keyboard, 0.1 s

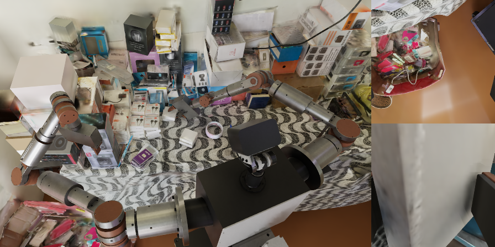R -81 1170 978, -73 66 18, -64 -75 15, 52. L -395 889 560, 2 100 -1, 94 -2 -34, 72. Camera 1210, -1 79 61, 100 1 0

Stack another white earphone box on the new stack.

R> d2 r3 s1 i1 j2 x2
